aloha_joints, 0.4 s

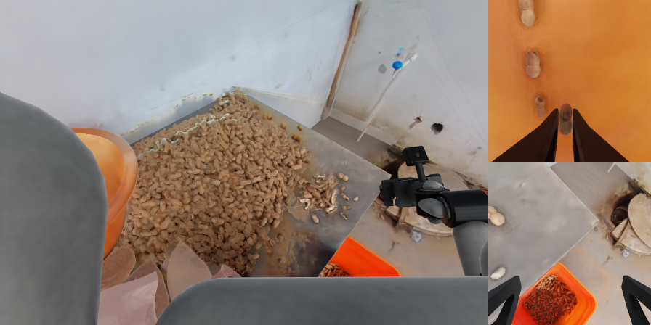R joints 27 31 24 -136 14 60 -12, 472 -367 88, 72 -12 -69, 1 -98 18, 89. L joints -47 81 -77 -73 22 9 -43, 312 564 65, 0 2 -100, -78 -62 -1, 12. Torso joints 661. Base. Camera 64 58 616, 69 0 -72, 0 -100 -1
[-0.824, 1.416, -1.345, -1.268, 0.379, 0.161, -0.748, 0.13, 0.470, 0.532, 0.422, -2.382, 0.242, 1.040, -0.201, 0.99, 0.661, 0.000, 0.000, 0.000]

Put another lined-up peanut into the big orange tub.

[-0.733, 1.339, -1.304, -1.178, 0.379, 0.126, -0.713, 0.30, 0.470, 0.532, 0.422, -2.382, 0.242, 1.040, -0.201, 0.99, 0.661, 0.000, 0.000, -0.001]
